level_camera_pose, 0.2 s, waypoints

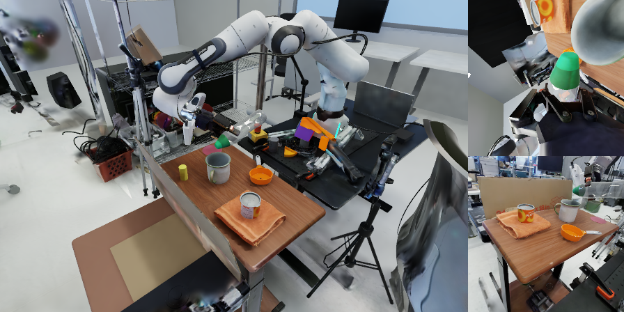R 7 481 796, 88 34 -32, -13 84 52, 59. Camera 642, 0 58 81, 100 0 0
R502620449588534468487584552059

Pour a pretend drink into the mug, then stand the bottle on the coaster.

R502621449589534468487584552020
